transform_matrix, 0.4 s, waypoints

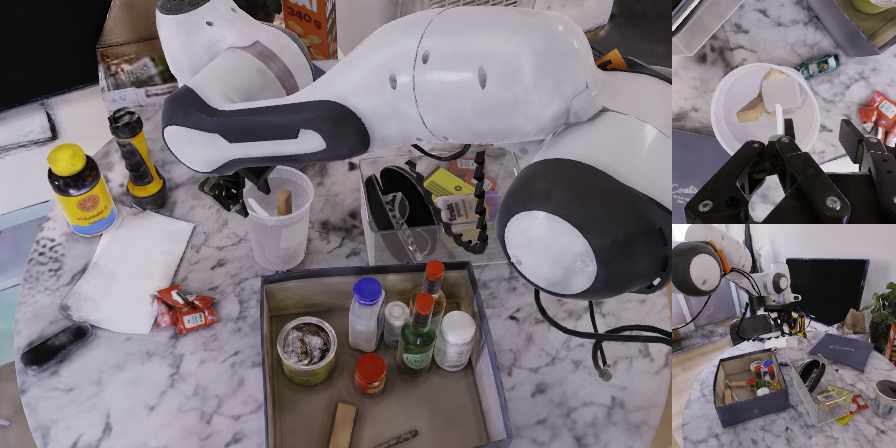R 743 114 180, -5 -10 -99, -26 96 -8, 46. Camera 161 421 953, 48 -38 -79, -62 -78 0
matrix: -0.963 -0.263 -0.052 0.743 -0.257 0.962 -0.097 0.114 0.076 -0.080 -0.994 0.180; gripper: 0.046

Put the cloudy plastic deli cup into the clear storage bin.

matrix: -0.970 -0.244 -0.012 0.744 -0.242 0.966 -0.091 0.115 0.034 -0.085 -0.996 0.136
